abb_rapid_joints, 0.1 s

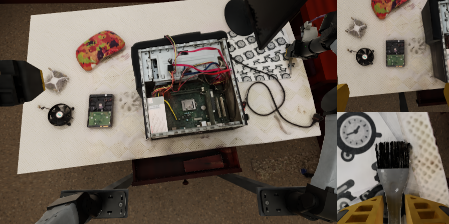R joints -19 172 151 -47 -4 -10, 588 -496 24, 36 -5 -93, -14 -99 0, 17. L joints 13 78 99 -84 5 11, 277 360 432, 45 2 -89, 2 -100 -1, 93. Camera 150 78 706, 24 -1 -97, -1 -100 0
T_ROB_R: MoveAbsJ [-19.1,172.4,150.6,-47.3,-4.3,-10.1], vmax, fine, tool0;
T_ROB_R: g_MoveTo 17.3;
T_ROB_L: MoveAbsJ [12.9,78.2,98.6,-83.8,5.0,11.2], vmax, fine, tool0;
T_ROB_L: g_MoveTo 93.0;

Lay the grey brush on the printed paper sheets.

T_ROB_R: MoveAbsJ [-18.9,173.2,150.9,-44.5,-5.1,-11.2], vmax, fine, tool0;
T_ROB_R: g_MoveTo 0.0;
